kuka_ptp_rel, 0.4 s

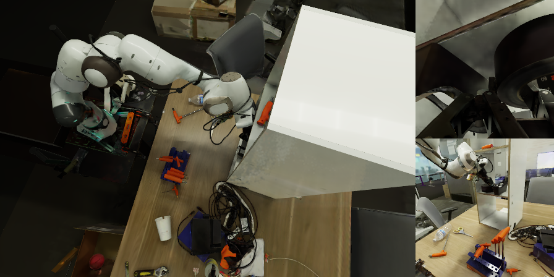R joints 33 39 -30 -88 -10 150 52, 818 73 361, 51 -29 -81, 51 86 1, 29. Camera 681 -255 1271, -8 29 -95, 96 27 0

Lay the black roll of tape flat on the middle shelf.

PTP_REL {A1 0.18, A2 0.16, A3 -0.13, A4 0.20, A5 0.06, A6 -0.40, A7 -0.10}
GRIP(49.7)
